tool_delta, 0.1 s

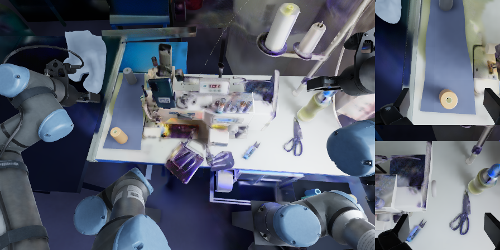R 378 481 338, 4 89 45, 100 -2 -6, 88. L -423 600 402, 1 91 41, 100 0 -1, 87. Camera 929, -5 90 43, 100 6 0

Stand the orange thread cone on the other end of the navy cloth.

done
